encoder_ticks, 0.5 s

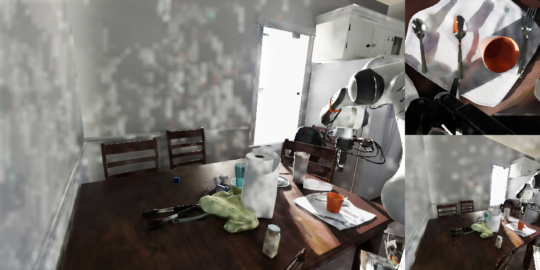R joints -56 31 -20 -94 14 116 -84, 206 -613 210, -2 12 -99, -8 99 12, 88. Camera 185 571 588, 60 -77 -22, -79 -62 3
1416,2397,1825,977,2204,3364,1094,88

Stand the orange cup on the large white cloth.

done
